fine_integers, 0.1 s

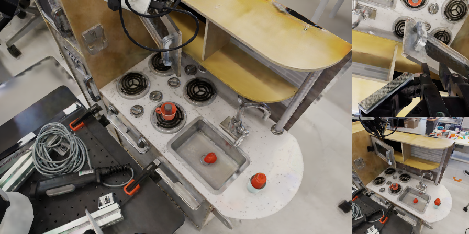R 549 66 479, 29 11 -95, -35 94 0, 21. Camera 242 -355 897, 33 38 -87, 76 -65 0
54900,6575,47917,-5071,27826,833,2058

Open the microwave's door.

60521,5363,46859,-6152,28291,754,39
